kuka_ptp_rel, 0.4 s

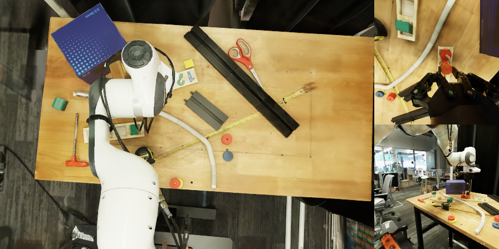R joints 5 45 2 -78 -2 123 72, 732 81 60, 0 1 -100, 91 42 0, 35. Camera 547 -51 1023, 6 1 -100, 12 -99 0

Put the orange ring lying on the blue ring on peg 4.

PTP_REL {A1 -0.05, A2 0.48, A3 -0.04, A4 0.14, A5 0.01, A6 0.35, A7 -0.09}
GRIP(0.0)
